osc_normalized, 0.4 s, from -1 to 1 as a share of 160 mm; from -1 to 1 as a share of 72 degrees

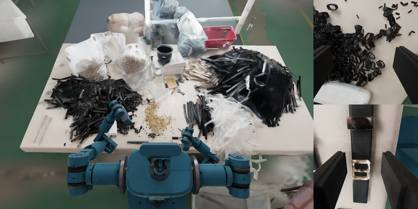R 299 -204 22, -1 0 -100, -100 0 1, 34. L 458 231 136, 10 -19 -98, -88 -48 0, 60. Camera -148 22 1396, 51 -1 -86, 1 -100 1

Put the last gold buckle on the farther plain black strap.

[0.375, 0.088, 0.158, 0.035, 0.001, 0.023, 0.07, 0.000, 0.000, 0.000, 0.000, 0.000, 0.000, -0.66]
